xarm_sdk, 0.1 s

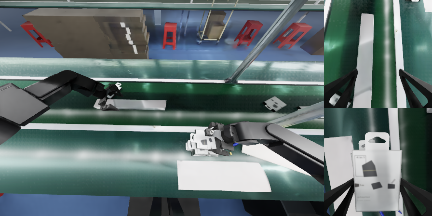R 315 -221 110, 4 35 -94, 99 -11 0, 94. L 522 277 138, 0 -58 -82, -100 -1 0, 99. Base. Camera 219 23 590, 51 0 -86, 0 -100 0
right.set_servo_cartesian([314.8, -220.5, 110.0, 180.0, -20.4, 83.5])
right.set_gripper_position(802)
left.set_servo_cartesian([521.7, 277.2, 138.0, 179.9, -35.3, -89.6])
left.set_gripper_position(837)
base.move(0.0, 0.0, 0.0)

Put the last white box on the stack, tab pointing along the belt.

right.set_servo_cartesian([302.7, -215.6, 110.1, 179.9, -20.5, 87.2])
right.set_gripper_position(781)
left.set_servo_cartesian([521.7, 277.2, 137.8, 179.9, -35.3, -89.7])
left.set_gripper_position(850)
